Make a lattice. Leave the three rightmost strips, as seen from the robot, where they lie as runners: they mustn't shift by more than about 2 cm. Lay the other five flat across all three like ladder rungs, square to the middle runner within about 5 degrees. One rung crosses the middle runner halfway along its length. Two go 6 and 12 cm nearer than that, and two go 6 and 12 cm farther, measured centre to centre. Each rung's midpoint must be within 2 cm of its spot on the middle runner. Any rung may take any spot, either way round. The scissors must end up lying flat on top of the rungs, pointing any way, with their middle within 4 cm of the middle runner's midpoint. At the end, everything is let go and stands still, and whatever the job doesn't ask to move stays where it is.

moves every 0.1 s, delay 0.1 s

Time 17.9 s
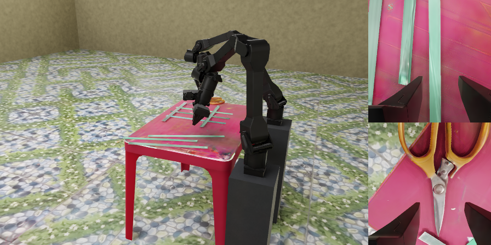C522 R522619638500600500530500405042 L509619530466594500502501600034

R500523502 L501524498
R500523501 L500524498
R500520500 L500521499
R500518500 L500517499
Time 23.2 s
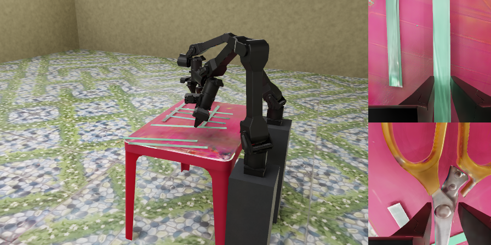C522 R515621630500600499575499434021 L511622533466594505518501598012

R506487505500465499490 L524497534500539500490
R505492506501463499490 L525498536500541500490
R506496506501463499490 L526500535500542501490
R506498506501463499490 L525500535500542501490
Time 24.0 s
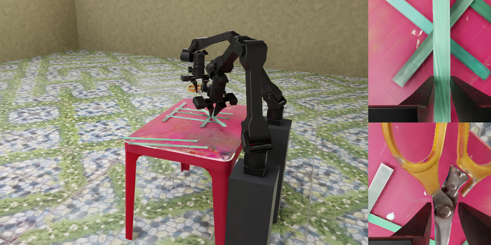C522 R520616634502600498596499527021 L531621561491594532597501526012

R506499506502463499490 L524506531500538500490
R506499505502463500490 L522509529500535500490
R506499505501464500490 L516514520500525500490
R506499505501464500490 L511514513500516500490
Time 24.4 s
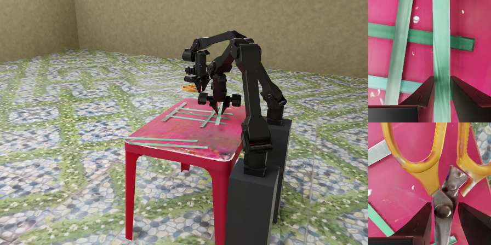C522 R522616637501600499570500571021 L540624572509594532597500475012

R505500504501470500490 L505514506500507500490
R504499504502477500490 L501513503500503500490
R502499502501487500490 L501509501
R501499501501493500490 L501506500
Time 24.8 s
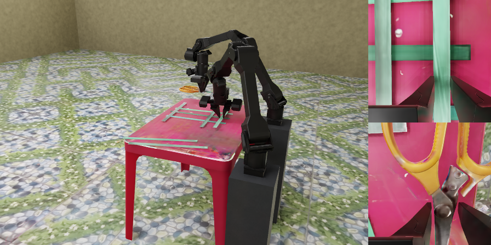C522 R524616638500600500539500592021 L542629575512594531594499465012

L500503500500500500523
L500502500500500500523
L500502499500500500521
hold
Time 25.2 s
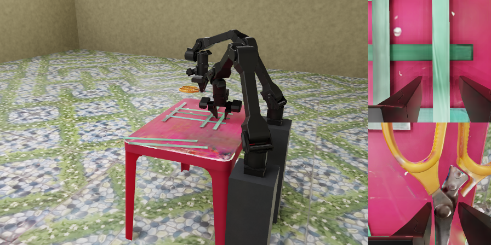C522 R524616638500600500535500594021 L542630575512594531594499465036

hold
hold
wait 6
L500496500
L500492500
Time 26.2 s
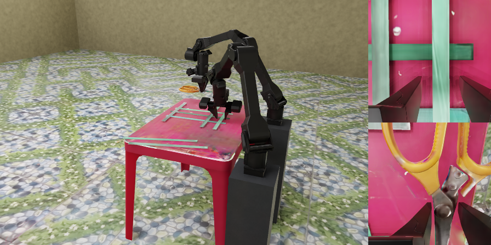C522 R524616638500600500535500594021 L542630575512594531594499465036

L499487499500499500500
L497482499
L490479491500491500500
L482479484501484500500
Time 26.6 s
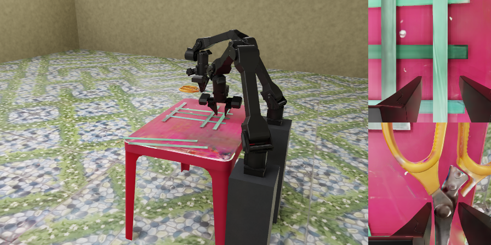C522 R524616638500600500535500594021 L542625574512594532594499467036

L469483472501472500500
L459487463501465500500
L453493458502459499500
L451498456502457500500
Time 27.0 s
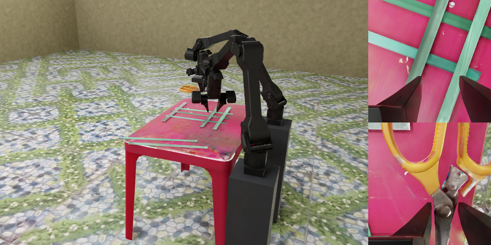C522 R524616638500600500535500594021 L528618562498593535600500507036

L450500455502457501500
L450500454502457501500
L450501455502456501500
L450500455502456502500
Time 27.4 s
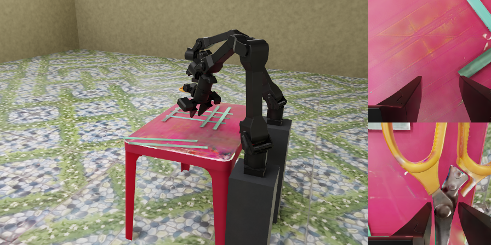C522 R524616638500600500535500594021 L508617545476592530578500563036

L452500455501458502500
L453501456501459502500
L461500464501466502500
L469500472500473502500
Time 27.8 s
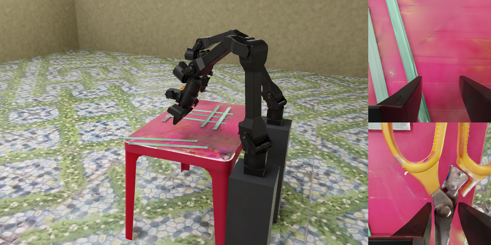C522 R524616638500600500535500594021 L489617527460591513531500595036

L482500483500484501500
L491500491500492500500
L498501498
hold
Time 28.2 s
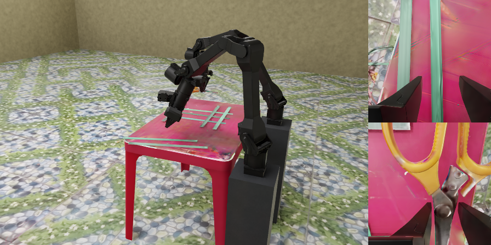C522 R524616638500600500535500594021 L482617521457590504511501599036

hold
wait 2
L500504500
L499508500
L500516500
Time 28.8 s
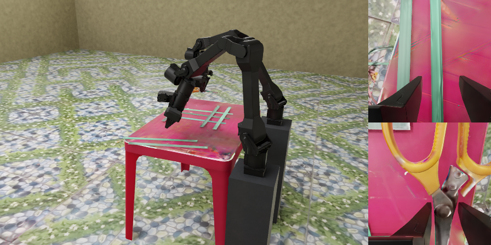C522 R524616638500600500535500594021 L482617521457590504510501599036

L500521500
L500523499
L500523500
L500521499
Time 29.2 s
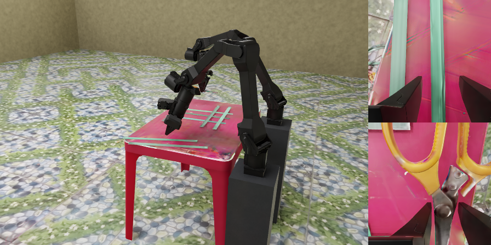C522 R524616638500600500535500594021 L482625521457590504510501599036

L501518500
L501511500
L501507500
L500503500
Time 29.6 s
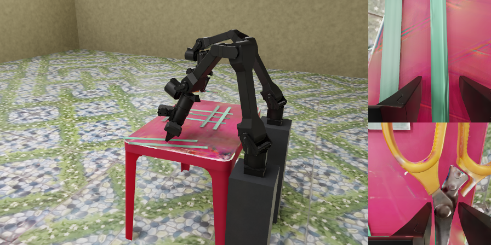C522 R524616638500600500535500594021 L482631521457590504510501599036

L501502499
hold
L501502500
L501502499
L501502499
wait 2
L501500500
L500498500
L500498500500500500464
L500499500500499500464
